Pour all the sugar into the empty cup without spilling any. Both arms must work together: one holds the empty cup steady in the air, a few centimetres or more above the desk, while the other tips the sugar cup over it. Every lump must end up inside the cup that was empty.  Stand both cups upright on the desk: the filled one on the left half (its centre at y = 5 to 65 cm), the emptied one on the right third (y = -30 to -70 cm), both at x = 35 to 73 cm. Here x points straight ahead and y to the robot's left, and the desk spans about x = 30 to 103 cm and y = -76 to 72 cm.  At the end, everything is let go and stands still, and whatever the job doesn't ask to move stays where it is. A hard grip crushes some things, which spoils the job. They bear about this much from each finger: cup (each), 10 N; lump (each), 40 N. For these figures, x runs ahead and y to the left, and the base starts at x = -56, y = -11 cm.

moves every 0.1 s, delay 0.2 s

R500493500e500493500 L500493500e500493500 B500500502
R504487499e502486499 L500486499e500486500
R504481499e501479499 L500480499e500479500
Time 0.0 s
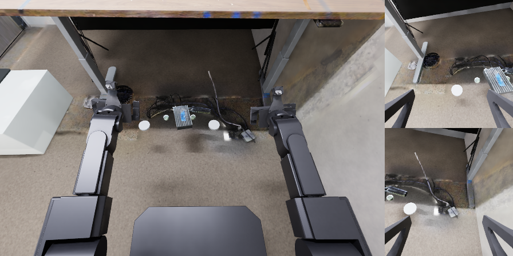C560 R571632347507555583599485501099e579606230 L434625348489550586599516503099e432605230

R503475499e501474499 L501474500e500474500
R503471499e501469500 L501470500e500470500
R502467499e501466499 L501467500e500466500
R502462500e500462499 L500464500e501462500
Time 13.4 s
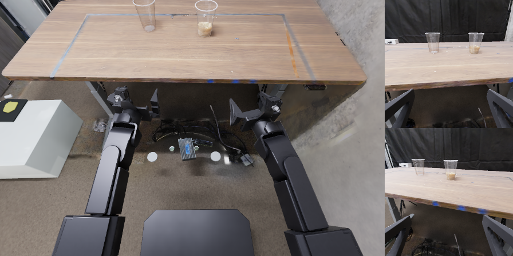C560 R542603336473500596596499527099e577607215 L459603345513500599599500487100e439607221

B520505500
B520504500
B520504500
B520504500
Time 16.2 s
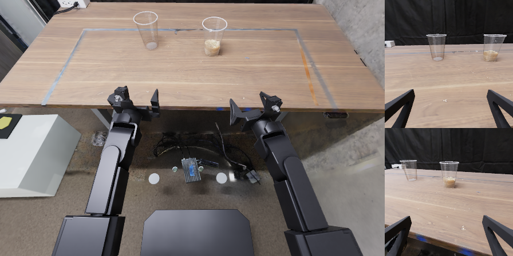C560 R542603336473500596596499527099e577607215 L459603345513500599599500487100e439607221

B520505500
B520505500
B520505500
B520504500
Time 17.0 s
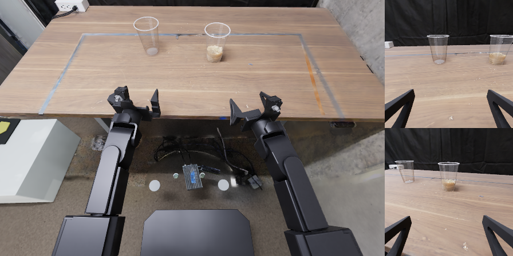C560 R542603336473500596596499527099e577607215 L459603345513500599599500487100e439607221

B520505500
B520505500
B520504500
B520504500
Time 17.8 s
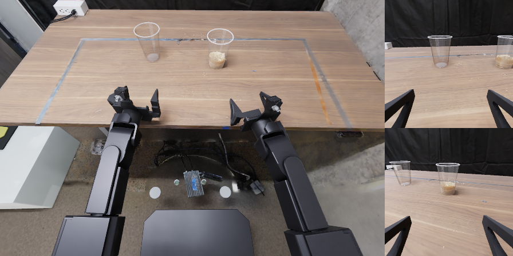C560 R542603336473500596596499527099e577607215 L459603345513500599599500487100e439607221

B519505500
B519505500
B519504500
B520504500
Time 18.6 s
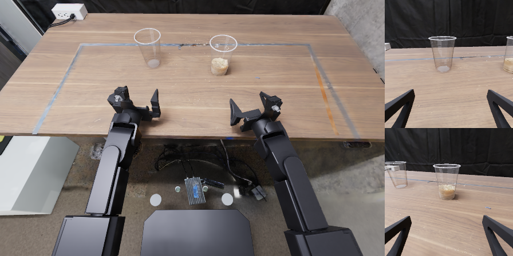C560 R542603336473500596596499527099e577607215 L459603345513500599599500487100e439607221

B520505500
B520504500
B520504500
B519504500
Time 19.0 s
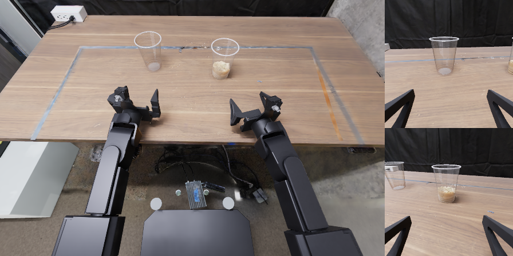C560 R542603336473500596596499527099e577607215 L459603345513500599599500487100e439607221

B519505500
B519505500
B520505500
B520505500
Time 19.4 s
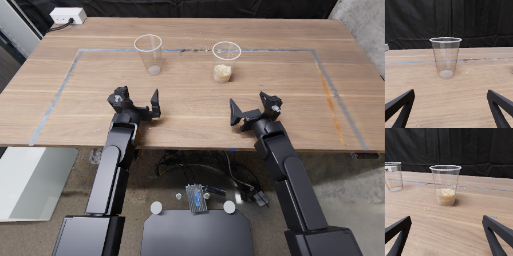C560 R542603336473500596596499527099e577607216 L459603345513500599599500487100e439607221

B520504500
B520504500
B520504500
B520505500
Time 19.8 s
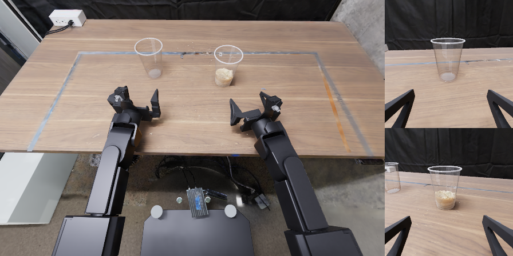C560 R542603336473500596596499527099e577607215 L459603345513500599599500487100e439607221

B520505500
B515504500
B510503500
B505502500
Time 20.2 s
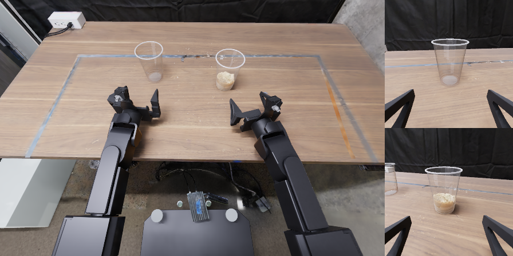C560 R542603336473500596596499527099e577607215 L459603345513500599599500487100e439607221

hold
hold
hold
R496501508 L502501508
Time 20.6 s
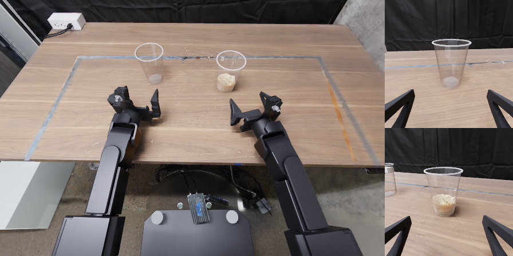C560 R541602336473500596596499527099e576607217 L459603345513500599599500487100e439607222

R493504516 L504502516
R490505523 L505501525
R491509522 L506497530
R493511518 L507486533504499500500
R494511515 L508484529504499500500
R497508511 L508488522
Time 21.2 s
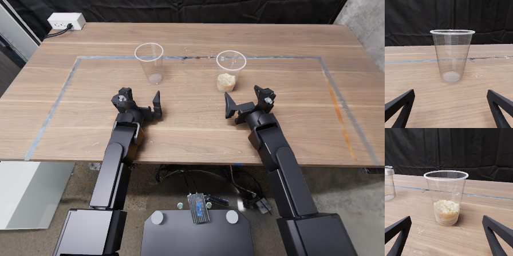C560 R538602343472498596596500528099e574607222 L459608349512502599599500488100e439607224

R497507509 L506488520
R498507508 L505486521503500500500
R496506509 L506484522503501500500
R497505510 L506483522504501500500
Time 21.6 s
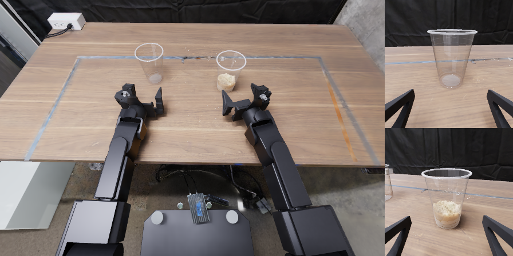C560 R536604346472499596596500528099e573607226 L460609352512503599599499488100e440607228

R497505510 L505485521504500500500
R497506508 L506486520503500500500
R498506505 L506485518
R499505503 L506483515503500500500
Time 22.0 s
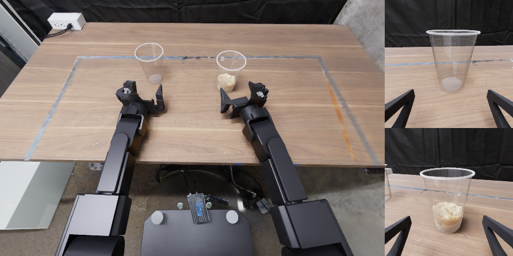C560 R535604349472498596596500528099e572607229 L461610355512502599599499488100e440607231

R500504503 L505483514503500501500
R500503503 L505482514504500501500
R500503502 L505482514504501500500
R500503502 L505482514504501500500
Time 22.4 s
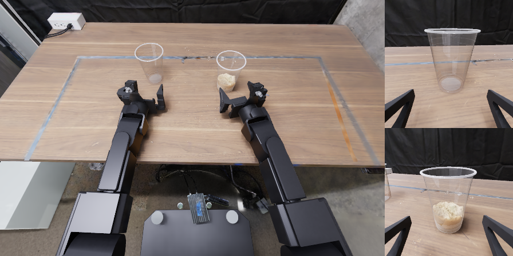C560 R535605350472499596596500528099e572607229 L461610356512503599599500488100e441607233

R500503502 L503485511
L502493505
hold
hold
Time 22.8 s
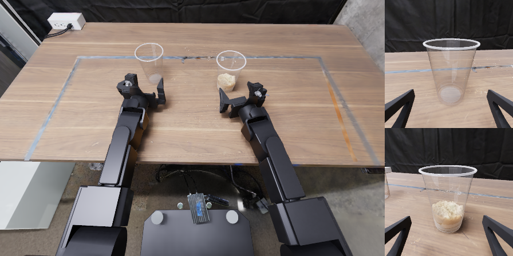C560 R535606350472499596596500528099e572607230 L462605359512499599599500488100e441606235

hold
hold
R498499511501500501500 L502498512
R495499522 L504498524
R493499528 L505497530
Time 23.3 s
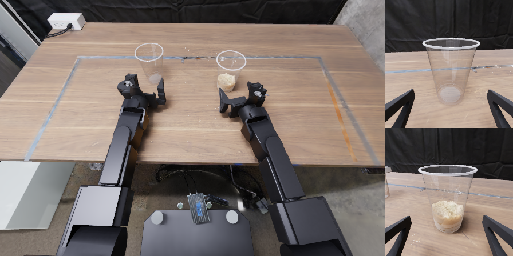C560 R535606351472499596596500528099e571607232 L462606360512500599599500488100e441606238

R493499523 L505498526
R496503517 L503503518
R497504513 L502505514
R498503511 L502503511
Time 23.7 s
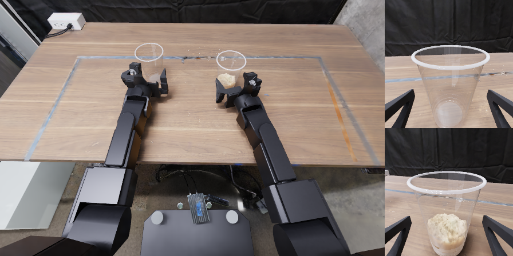C560 R532605361472498596596500528099e569606240 L464605371512498599599500488100e442604247

R498501507 L502501508
R498501505 L502500506
R499501505e505497507 L501500507
R498500507e505496509 L501499508
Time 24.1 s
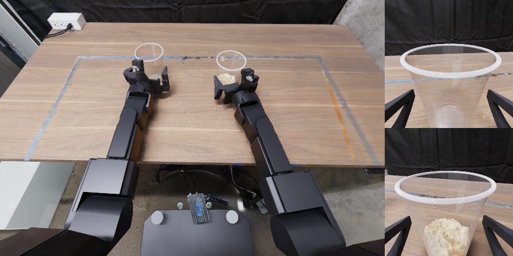C560 R531605364472498596596500528099e568605244 L464605374512499599599500488100e443603250

R498500507 L501498509
R503501508 L502499508
R504502505 L501500505
R503501502499500500495 L501500502499500500495
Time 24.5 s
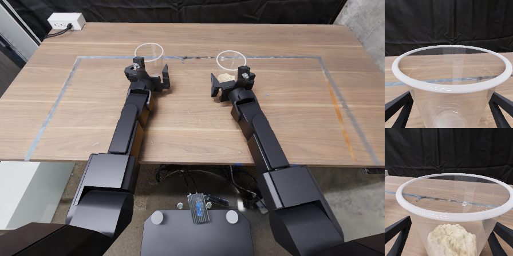C560 R529605366472498596596500528099e568605247 L464605377512499599599500488100e443602253

R504500500500500500495 L500500500499500500495
R503500500500500500495 L500499500500500500495
R503501500499500500495 L500498500500500499495
R503501500500500500495 L500499500500500499495
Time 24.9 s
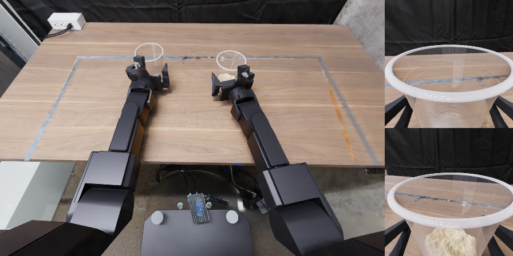C560 R529605367472498596596500528094e568604248 L464606378512500599599500488094e443602254

R503499500500500500495 L500498500500499500495
R503501500499500500495 L500499500500499500495
R503499500500500500495 L501498500501500500495e496498501
R502499500500500500495 L500499500500500500495e495498501
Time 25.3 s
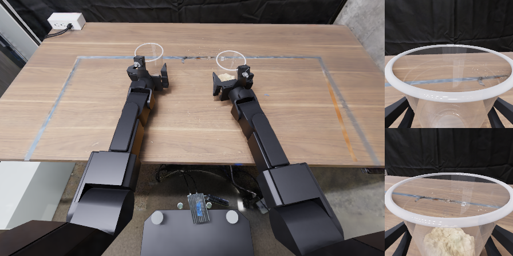C560 R529605367472498596596500528086e568604248 L465606378512500599599500488086e444602254

R501499500500500500495 L499499500500501500495
R500499500500500500495 L493498501500499500495
R500499500500500500495 L493499501500499500495
R500498500500500500495 L496499500500500500495
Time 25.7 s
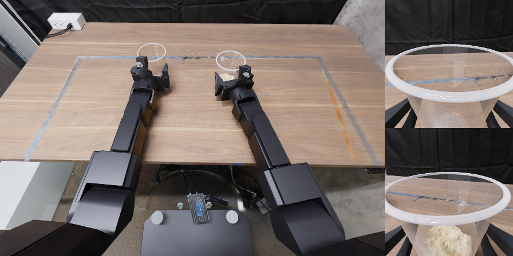C560 R530605367472498596596500528079e569604248 L466606377513500599599500487079e444602254

R500499500500500500495 L497499500500500500495
R500499500500500500509 L499499500500500500509
hold
hold
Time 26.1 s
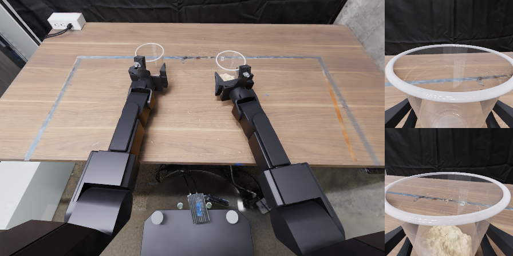C560 R530605367472498596596500528078e569604248 L465606378512500599599500488078e442601254

hold
R500489499 L501491499
R500479500 L500482498
R499463498504498496500 L503470492501502500500
R498449497507496492500 L506461486502504500500
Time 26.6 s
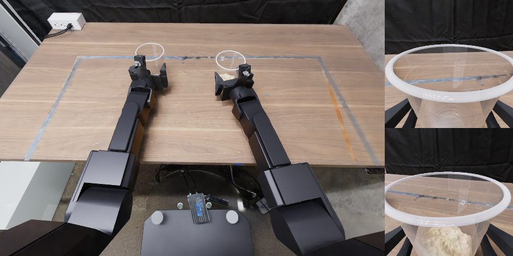C560 R530605367472502596596500528078e570604248 L465604378513502599599500487078e442601254

R497448496509494488500 L513468476501509500500
R494453496510493487500 L519483467499512500500
R495465497508494490500 L514500470498509501500
R495470496508494489500 L516518464495511501500
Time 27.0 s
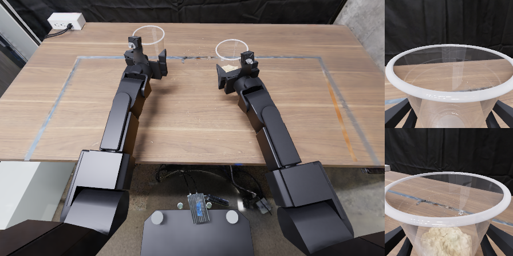C560 R529591366466501594593485534078e575603250 L470585375524499597597500476078e439601253

R494472495508493485500 L522528459492514502500
R495475497507495490500 L513527467494509502500
R496473497509495491500 L515524468495509501500
R493475495510493487500 L521523463494513502500
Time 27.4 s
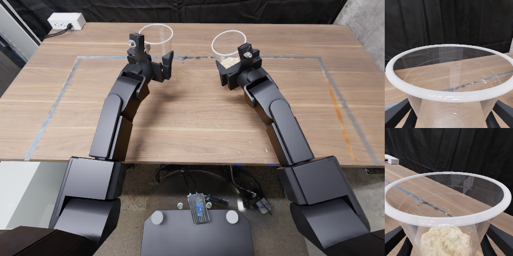C560 R528585364459502591586469540078e582600252 L477585366539501592592501461078e435601250

R495479496508494490500 L516524467494510502500
R497477497508495491500 L514525467494509502500
R493477495510493488500 L521523462493513501500
R494479495508494491500 L516523467494510501500
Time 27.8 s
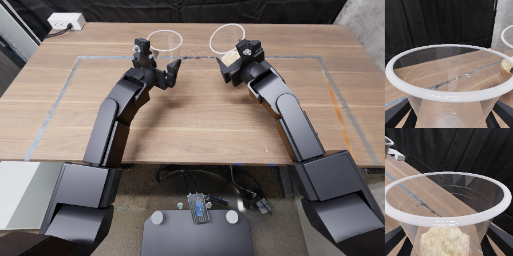C560 R527581363452501588578453543078e587597255 L484585359552504585585502448078e432601248

R497479497508495492500 L514524468494509502500
R494480495509494490500 L516523466494511502500
R494480495509494490500 L515522467495510502500
R496480496508495493500 L512523470494508501500
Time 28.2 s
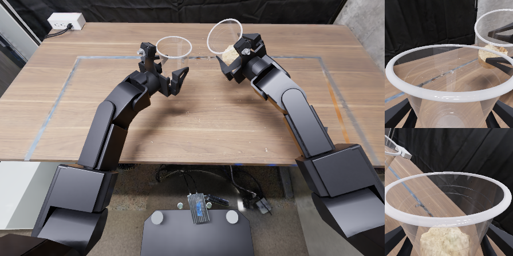C560 R525577362446501584568441544078e592594258 L490585352563506577577502436078e429601247

R495482496507496494500 L511523472494507501500
R495485496507496495500 L510523474494505501500
R495486497506496496500 L508522476494504501500
R497488498504498496500 L506521478495504501500
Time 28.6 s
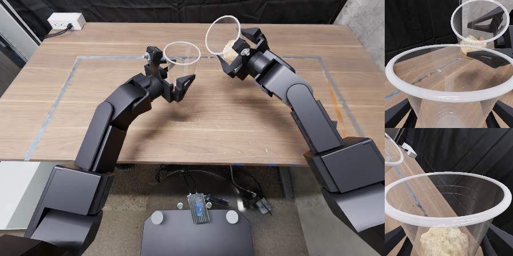C560 R524574361442501581559431543078e596591260 L495585346571509570570503428078e427600247

R497487498505498497500 L505521479495504501500
R497487497505498497500 L504521480495503500500
R497488497505498497500 L506520480495503500500
R497487497505498497500 L506520479495504500500
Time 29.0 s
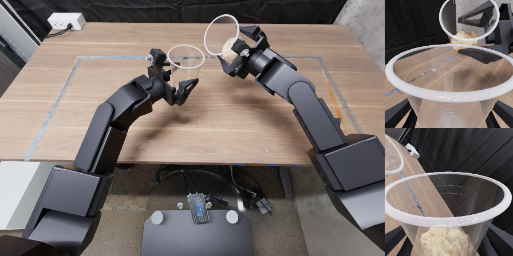C560 R523572360439501580554427542078e597589261 L498585343575510566566503425078e426600246

R497488498504498498500 L504520481495503501500
R497489498503498499500 L501520485495501501500
R498491499503499500500 L501518486496500500500
R498491499503499500500 L501518486496500500500
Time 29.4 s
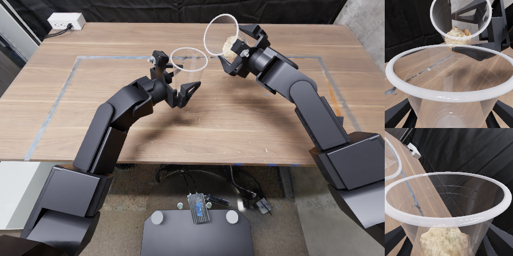C560 R523571360438501579551425541078e598588262 L499586341577511563563503422078e426600246

R498492499 L501518486496500500500
R498493499 L501519486496500500500
R498495499 L501516488496500500500
R499497499 L501508494
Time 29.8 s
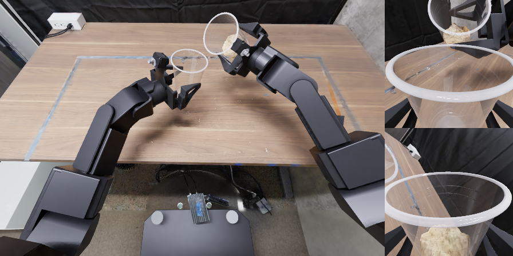C560 R523570359438500578551424540078e599588262 L499588340577512563563502422078e425600245

L501501498
hold
hold
hold
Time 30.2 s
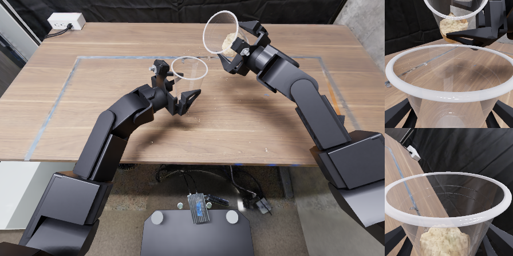C560 R522569359437499578551424540078e599588263 L500590338577513562563500422078e425601243

R498498502502500497500
R495496504505500494500
R491493499508500491500
R488494493509500488500
R485495487510499487500
R484492487511499486500
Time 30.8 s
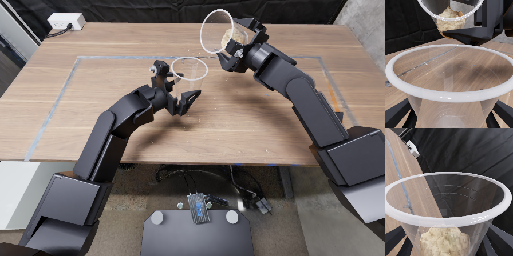C560 R520568359438499578539413531078e599586265 L500591338577513562563500422078e425601243

R486491489511499486500
R488490490511499486500
R492491493511500486500
R493491494511499486500
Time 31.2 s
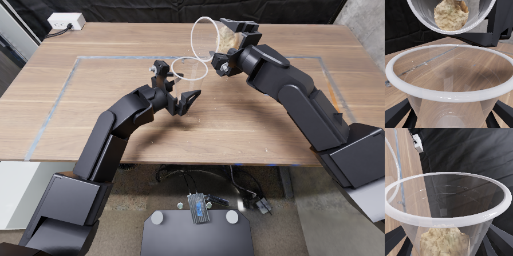C560 R515565355437499578522404517078e600584267 L500591338577513562563500422078e425601243

R495492495510499487500
R495493496509500488500
R496495496507500490500
R495496496506499492500
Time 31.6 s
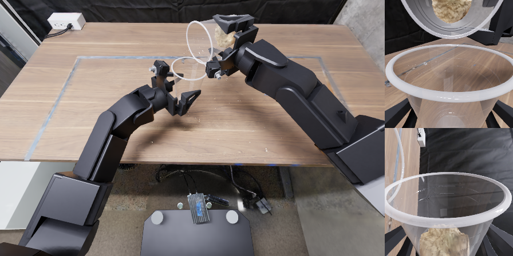C560 R512562353437499578502400501078e603580270 L500591338577513562563500422078e425601243

R497496497506500493500
R497497497505500493500
R497497497505500494500
R497496498505500495500
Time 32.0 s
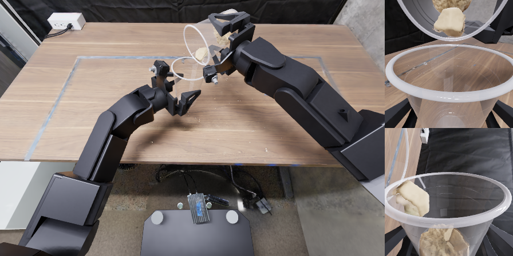C560 R511561352437500578490401492078e604577272 L500591338577513562563500422078e425601243

R498497498504500495500
R498497498503501495500
R499498498503501495500
R497497498504500496500
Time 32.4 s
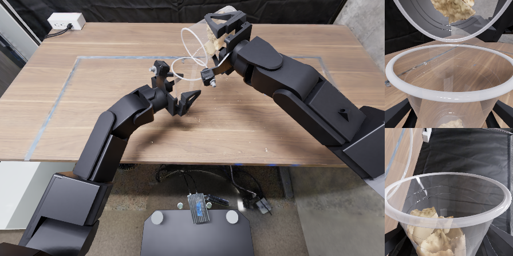C560 R510560351437499578483403485078e604575274 L500591338577514562563500422078e425601243

R497498498504500495500
R498499498503500494500
R497499497504500494500
R498500498505501493500
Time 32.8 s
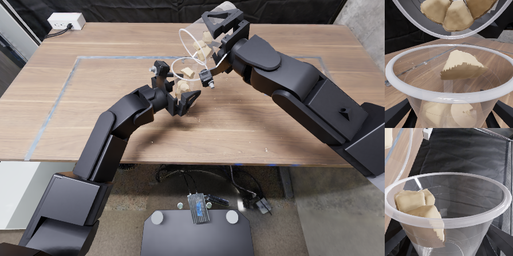C560 R508558350437499577476405479078e605573276 L500591338577514562563500422078e425601243

R496502497504500493500
R496501496504500492500
R497501497504501493500
R497501497503500495500
